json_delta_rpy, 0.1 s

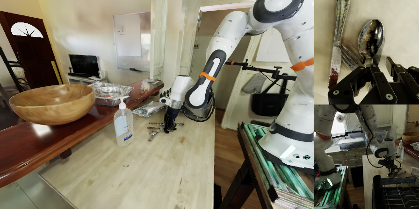R 550 57 16, 16 13 -98, -62 78 0, 21. Camera 395 611 464, 34 -84 -43, -92 -40 4

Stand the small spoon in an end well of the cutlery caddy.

{}
